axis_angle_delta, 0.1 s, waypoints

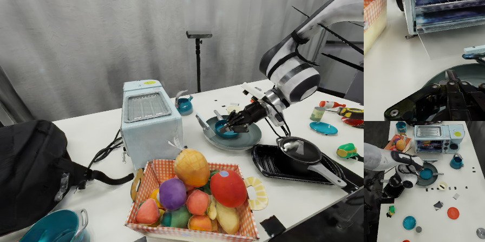R 701 106 80, 46 73 -51, 84 -55 -2, 0. Camera 413 511 434, 68 -50 -53, -62 -79 -6

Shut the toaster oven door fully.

position: 0.5 1.2 -1.7; rotation: -0.96 0.02 0.30 1.8
